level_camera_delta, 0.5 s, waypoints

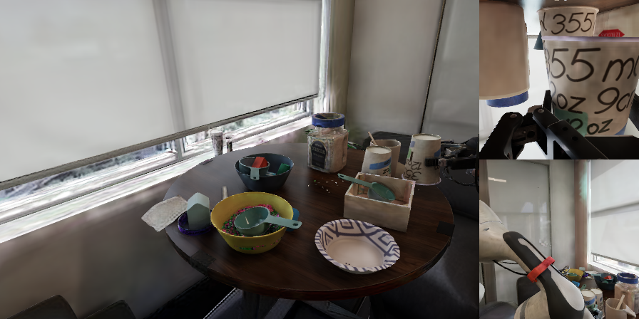R 443 301 674, -97 12 19, -20 -4 -98, 74. Camera 401, -3 38 93, 100 7 0

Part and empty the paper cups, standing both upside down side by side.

R498525510504499503500
